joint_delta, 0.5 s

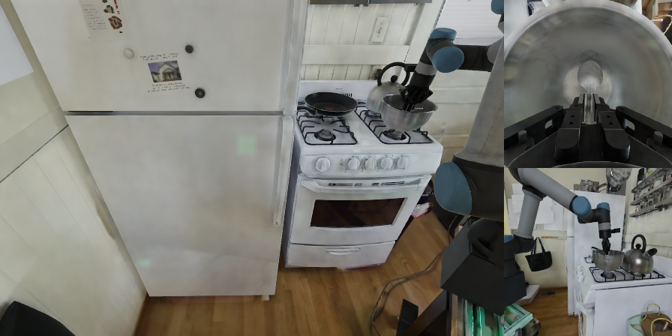R joints -251 -70 102 -129 -89 -11, 328 -532 125, 7 -11 -99, -87 -50 0, 11. Camera 316 696 553, 45 -67 -59, -83 -56 0

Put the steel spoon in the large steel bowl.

R504528464563491504489
